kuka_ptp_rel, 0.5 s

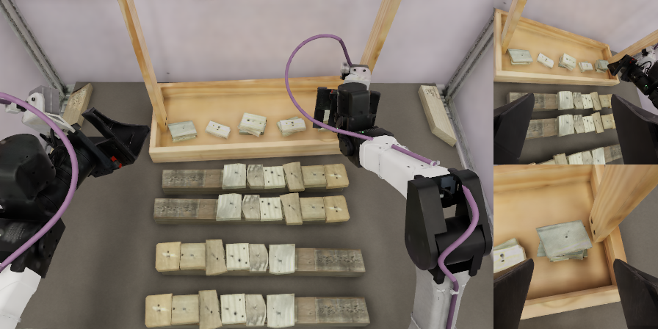R joints 13 121 86 6 18 8, 580 -221 110, 87 -11 -48, -11 -99 2, 88. L joints -4 59 57 -9 14 -33, 355 225 336, 93 -30 -20, -13 -81 57, 88. Camera -20 6 875, 51 1 -86, 1 -100 -1

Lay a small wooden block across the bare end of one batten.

R: PTP_REL {A1 -0.36, A2 2.31, A3 0.50, A4 1.71, A5 -0.43, A6 0.03}
